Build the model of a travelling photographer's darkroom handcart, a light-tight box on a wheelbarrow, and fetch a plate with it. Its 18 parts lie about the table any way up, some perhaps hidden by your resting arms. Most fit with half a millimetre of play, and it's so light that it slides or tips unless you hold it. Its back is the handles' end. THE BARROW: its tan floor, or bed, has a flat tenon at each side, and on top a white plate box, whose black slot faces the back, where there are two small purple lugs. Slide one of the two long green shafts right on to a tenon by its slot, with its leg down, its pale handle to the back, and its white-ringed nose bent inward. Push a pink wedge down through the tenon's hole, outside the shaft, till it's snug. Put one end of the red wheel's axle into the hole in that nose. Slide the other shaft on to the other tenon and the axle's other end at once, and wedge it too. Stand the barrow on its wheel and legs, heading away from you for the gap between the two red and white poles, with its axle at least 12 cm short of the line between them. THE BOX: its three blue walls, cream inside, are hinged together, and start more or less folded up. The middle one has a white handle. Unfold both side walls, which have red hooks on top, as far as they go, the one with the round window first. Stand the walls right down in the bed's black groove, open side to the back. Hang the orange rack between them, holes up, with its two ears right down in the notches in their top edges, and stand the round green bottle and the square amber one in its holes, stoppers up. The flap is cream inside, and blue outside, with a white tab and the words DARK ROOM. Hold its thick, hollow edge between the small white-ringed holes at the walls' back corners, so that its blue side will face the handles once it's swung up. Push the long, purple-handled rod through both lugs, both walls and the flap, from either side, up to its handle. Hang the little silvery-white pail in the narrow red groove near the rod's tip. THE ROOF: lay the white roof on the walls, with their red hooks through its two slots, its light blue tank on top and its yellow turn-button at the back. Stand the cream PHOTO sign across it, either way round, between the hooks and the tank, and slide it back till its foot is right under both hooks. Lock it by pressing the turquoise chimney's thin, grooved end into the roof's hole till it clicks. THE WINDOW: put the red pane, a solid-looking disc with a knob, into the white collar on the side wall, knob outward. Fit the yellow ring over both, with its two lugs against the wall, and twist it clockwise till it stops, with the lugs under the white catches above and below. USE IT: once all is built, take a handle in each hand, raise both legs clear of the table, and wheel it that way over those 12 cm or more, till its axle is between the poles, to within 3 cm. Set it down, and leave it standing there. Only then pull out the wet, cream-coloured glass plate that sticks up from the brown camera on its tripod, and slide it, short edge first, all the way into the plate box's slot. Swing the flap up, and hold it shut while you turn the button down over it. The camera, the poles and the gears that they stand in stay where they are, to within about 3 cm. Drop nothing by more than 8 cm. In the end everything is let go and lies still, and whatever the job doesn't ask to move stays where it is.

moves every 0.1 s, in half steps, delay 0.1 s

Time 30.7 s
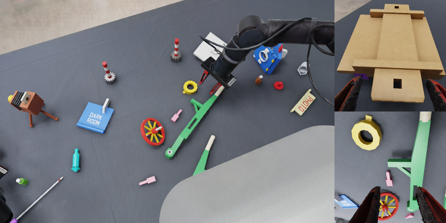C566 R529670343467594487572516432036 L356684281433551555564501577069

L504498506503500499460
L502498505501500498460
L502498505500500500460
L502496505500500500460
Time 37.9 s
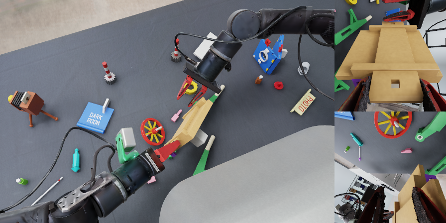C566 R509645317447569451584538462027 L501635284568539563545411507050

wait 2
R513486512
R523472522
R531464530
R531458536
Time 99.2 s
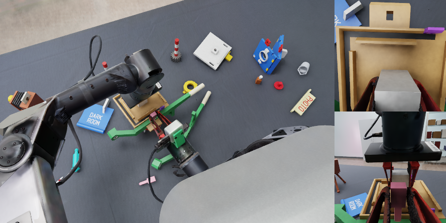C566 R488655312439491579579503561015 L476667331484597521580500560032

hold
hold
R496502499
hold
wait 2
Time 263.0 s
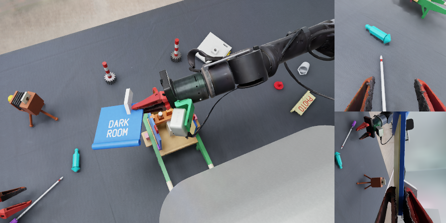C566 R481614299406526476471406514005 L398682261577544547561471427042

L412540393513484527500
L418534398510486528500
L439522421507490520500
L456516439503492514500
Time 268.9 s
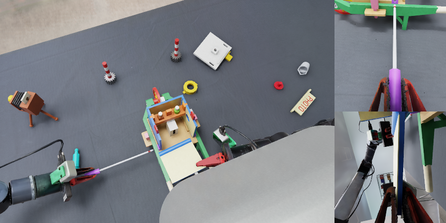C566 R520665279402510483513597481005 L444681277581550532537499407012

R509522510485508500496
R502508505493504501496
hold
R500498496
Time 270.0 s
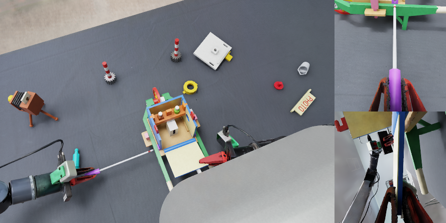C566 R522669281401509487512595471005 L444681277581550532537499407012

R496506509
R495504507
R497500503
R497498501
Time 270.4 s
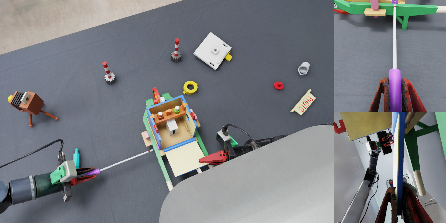C566 R522670282401508487512595471005 L444681277581550532537499407012

R497498501
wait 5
R498500499
R497500501
hold
hold
R499502502
R499504504
R498504506
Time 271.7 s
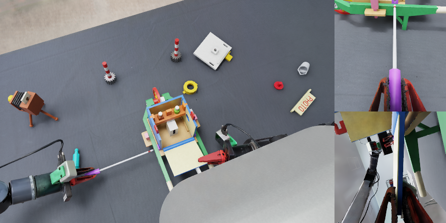C566 R521670282401508487512595471005 L444681277581550532537499407012

R497504507
R496504509
R494506510
R496506511
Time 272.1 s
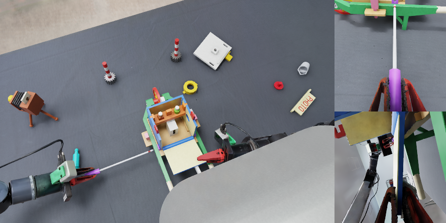C566 R521671283401508487512595471005 L444681277581550532537499407012

R496506511
R496504509
R497504507
R499502504
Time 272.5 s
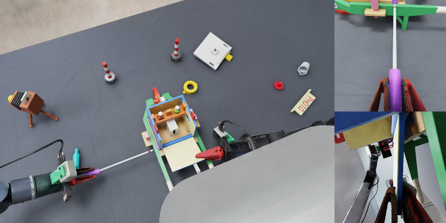C566 R520673285401508487512595471005 L444681277581550532537499407012

hold
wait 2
L504500500501500498490
L509502499501500496490
L513504501
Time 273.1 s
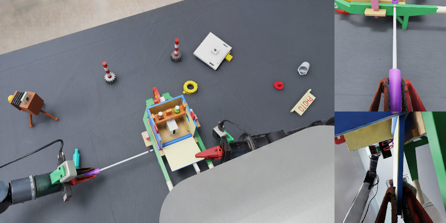C566 R520673286401508487512595471005 L444681278581550532537500407012

L516504502
L514502502
L513502499
L508502497
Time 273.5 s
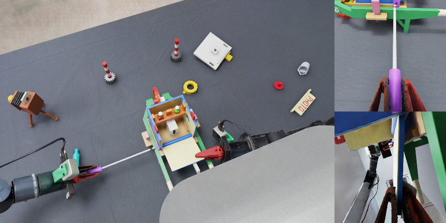C566 R520673286401508487512595471005 L446680279581548533537501407012

L506502496
L503504497
L501504496
L501504496
L501502496
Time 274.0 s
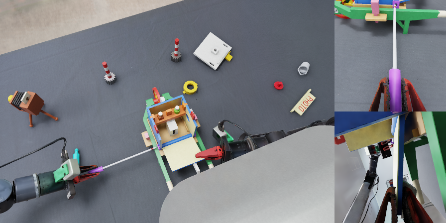C566 R520673286401508487512595471005 L446680279581548533537500407012

hold
hold
hold
L503500499
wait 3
L504500501
L507500503
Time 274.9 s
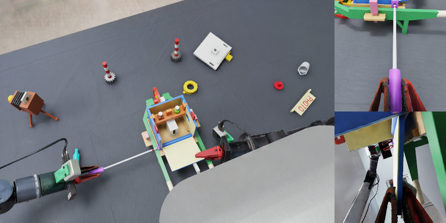C566 R520673286401508487512595471005 L447680278581548533537500407012

L510500502
L512500503
L513500505
L511500504
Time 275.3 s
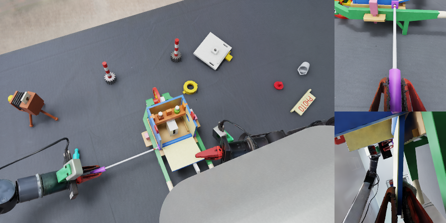C566 R520673286401508487512595471005 L448681279581548533538500407012

L507500503
L504500501
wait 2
L506498502
L509498504
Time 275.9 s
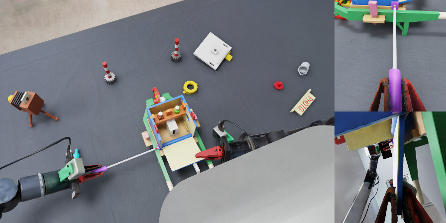C566 R520673286401508487512595471005 L449681279581548533537500407012

L515498506
L517498507
L517498507
L515500506
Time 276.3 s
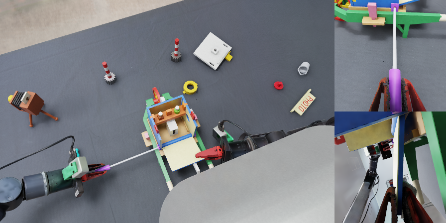C566 R520673286401508487511595471005 L451681280581549533538500407012

L513500505
L515498506
L515498506
L515498506
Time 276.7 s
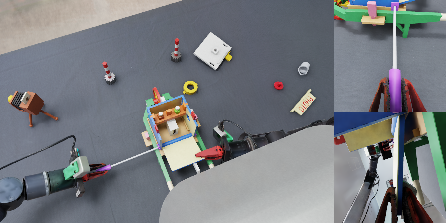C566 R520673286401508487511595471005 L452681280581549533538500407012

L515498506
L513498505
L513498505
L513498505
L513498505
L511496504
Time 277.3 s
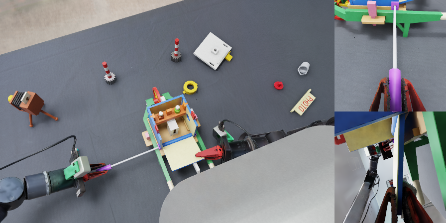C566 R520673286401508487511595471005 L452681280580550533538501407012

L504498500
L493498495
L493498497
L494498498
L496498499
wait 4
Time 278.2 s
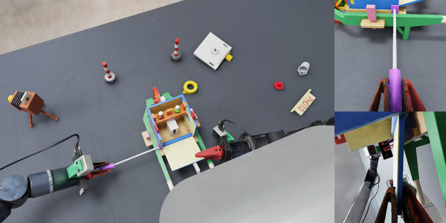C566 R520672286401508487511595471005 L454681281581548533537501407012

hold
L500500500500500500508
L500500500
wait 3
L502498501
L503494503
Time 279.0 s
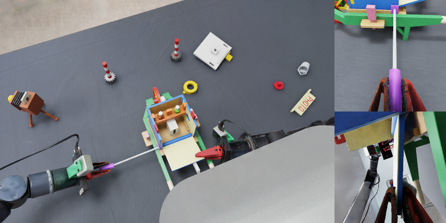C566 R520672286401508487511595471005 L454681281581548533537500407013

L509496506
L515498506
L519498507
L520500508
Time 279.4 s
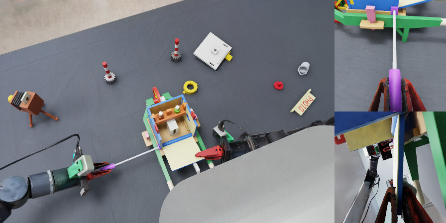C566 R520673286401508487511595471005 L455680281581548533538499408013

L522500509
L522500509
L520498508
L522498509
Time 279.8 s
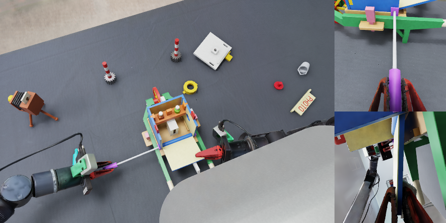C566 R520673286401508487511595471005 L456681282581549533538499408013

L522496509
L521496506
L521496506
L521496506
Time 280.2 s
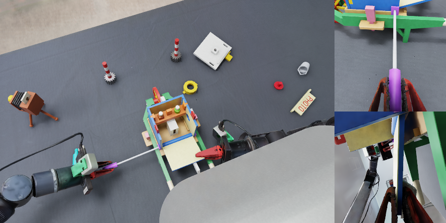C566 R520672286401508487511595471005 L456681282580550533538499408013

L520496508
L521496506
L521496506
L519496506
L519496506
L515494506
R498498499 L511492504
L508494501
L504494500
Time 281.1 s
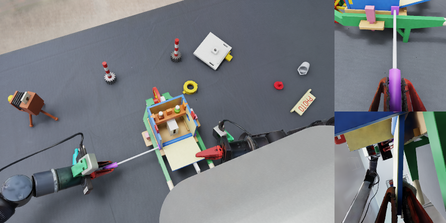C566 R520673286401508487511595472005 L457681282580550533538500408013

L504494501
L504496501
L506498502
L509498506
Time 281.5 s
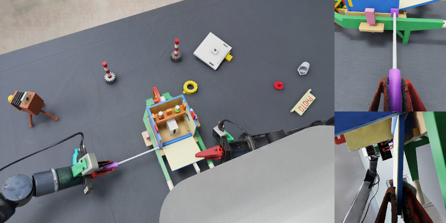C566 R520673286401508487511595471005 L457680282581549533538500408013

L513498505
L515498506
L516498504
L517498505
L516498504
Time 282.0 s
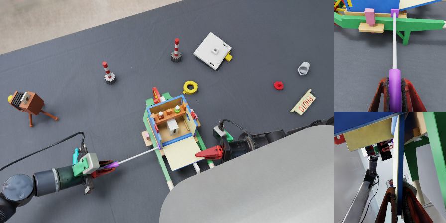C566 R520673286401508487511595472005 L458680282581549533538499408013

L516496504
L516498504
L516498504
L515496506
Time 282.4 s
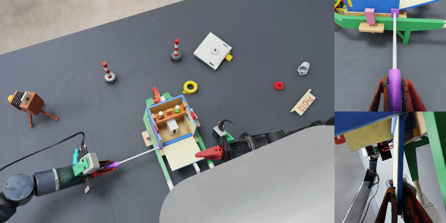C566 R520673286401508487511595472005 L458680282580550533538500408013

L514496503
L514498503
L514498503
R503500499 L514494503
L513494505
R503500497 L517494505
R502500494 L519494506
R501500496 L517496505
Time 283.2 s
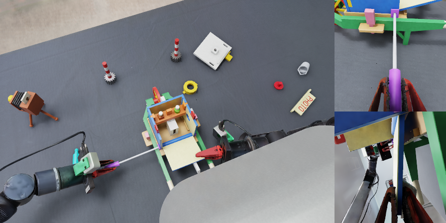C566 R520673286401508487511595472005 L458680283580550533538500408013

R501500496 L517496505
L517496505
R501500496 L517496505
L516494504
L516494504
L516494504
L516496502
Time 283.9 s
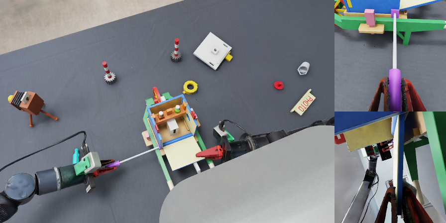C566 R520673286401508487511595472005 L459680283580550533538500408013

L514496502
L513496501
L506498500
hold
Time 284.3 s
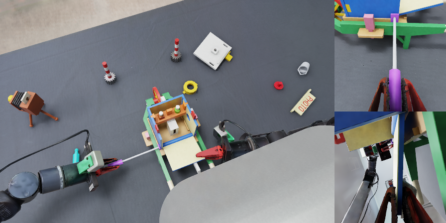C566 R520673286401508487512595472005 L461680284581549533538501407013

hold
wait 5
R499500504501498503496 L504500501
R499500508 L511500504
R500500506 L519502507
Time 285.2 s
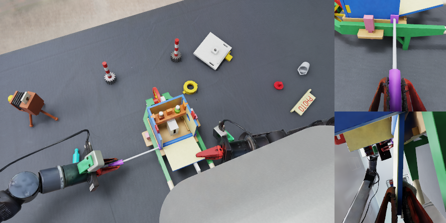C566 R520673286401508486511595471005 L461679284581548533538499407013

R500502504 L523502512
R500502504 L528502511
L528500511
L519502507
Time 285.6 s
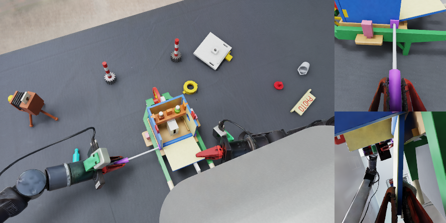C566 R520673286401507486511595471005 L465679286581548532538499407013

L515500506
L509500506
L503500503
hold
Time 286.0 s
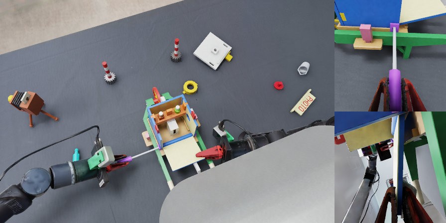C566 R520673286401507486511595472005 L467679286581548533538499407013

hold
L497502501
L497502501
hold
L505502504
L510502506
L520500508
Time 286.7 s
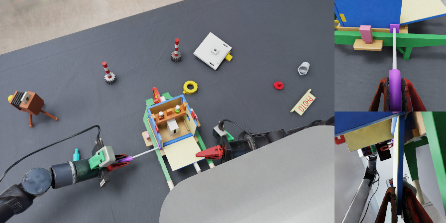C566 R520673286401507486511595472005 L468679287581548533538499407013

L526500510
L528500511
L528498511
L526498510
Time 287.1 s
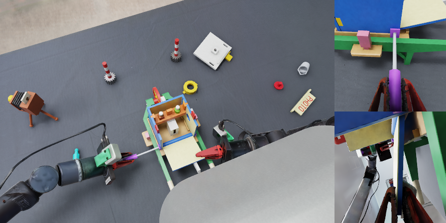C566 R520673286401507486511595472005 L471680288581549533538499407013

L526498510
L520500508
L515500506
L507500503
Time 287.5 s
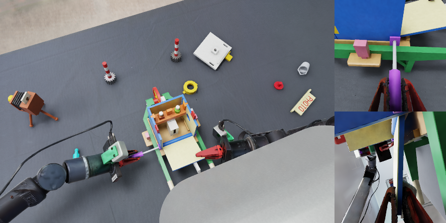C566 R520673286401507486511595472005 L476679290581549533538500407013

hold
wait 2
L505500504
L510498506
L517500507
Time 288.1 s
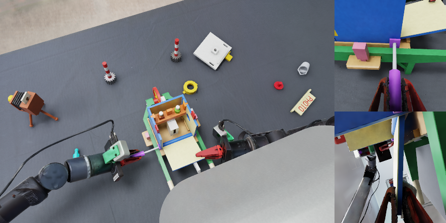C566 R520673286401507486511595472005 L477679291581549533537500407013

L519500507
L519500507
L517500507
L513500505
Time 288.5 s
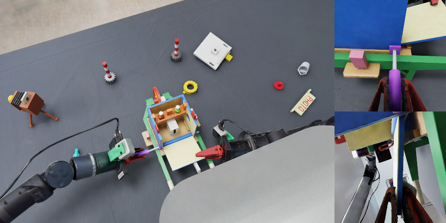C566 R520673286401507486511595472005 L480679292581549533537500407013

L509500506
L503500503
hold
hold
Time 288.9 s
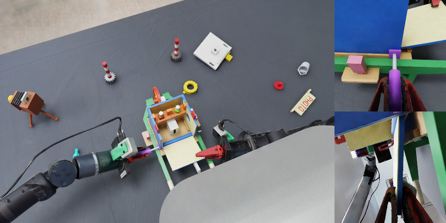C566 R520673286401507486511595472005 L482679292581549533537500407013

hold
L505500504
L510500506
L515500506
L515500506
L514500508
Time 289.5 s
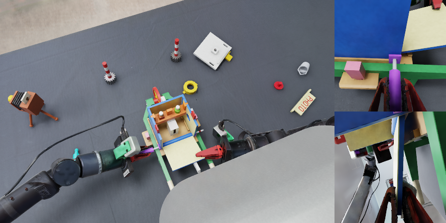C566 R520673286401507486511595472005 L483679293581549532537500407013

L516498509
L514500508
L513500505
L509500504
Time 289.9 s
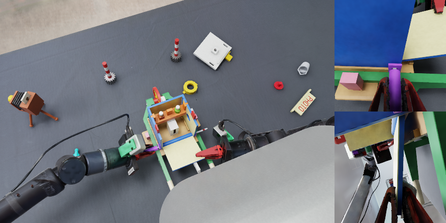C566 R520673286401507486511595472005 L487679295581549532537500407013

L507500505
L503500503
L503500503
L503498503
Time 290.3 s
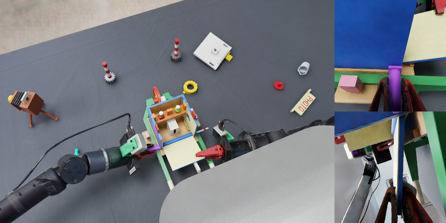C566 R520673286401507486511595472005 L488679295581549532537500407013

L503498503
L504500501
L504500501
L504498501
hold
L504498501502500501514
L504500501502500501512
L498500499500500500506
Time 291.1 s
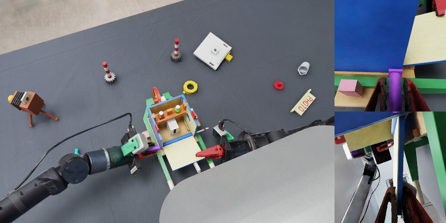C566 R520673286401507486511595472005 L488679295581549533537500407018

L489504500
L489504500
L492502499
L494502498
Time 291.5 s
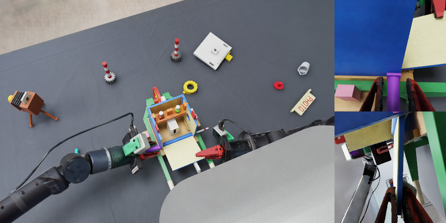C566 R520673286401507486511595472005 L489679295581548533537501407024

hold
R501508496507498503496 L485492494
R503514493515498506496 L470482490
R500508494509500506514 L458476487
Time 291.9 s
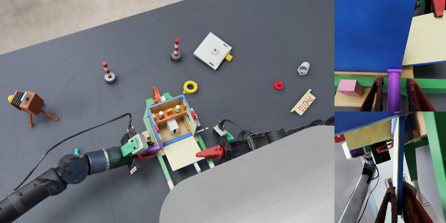C566 R520673286401507486510596476005 L488679295581548533537500407024

R500500496501500503512 L454474486
R501500498500500500508 L464478488
L473484491
R522498500 L487492495
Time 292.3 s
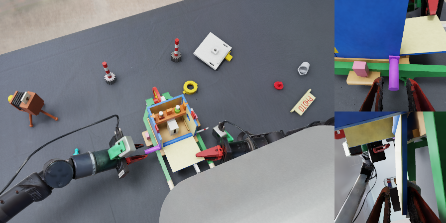C566 R520674286401506486509597478015 L480675292581548533538500407024

R544496503 L494496498
R562488517510502496500
R571482527520504493500
R567474536536504486507
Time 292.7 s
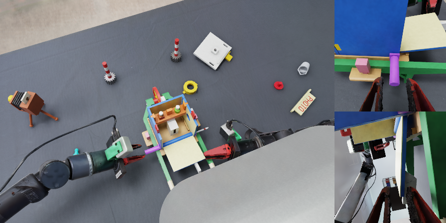C566 R527672287401507486509598482015 L479674292581548533538500408024

R563470543549504481507
R555474546553502476509
R552484547552500473506
R550496548552498472507
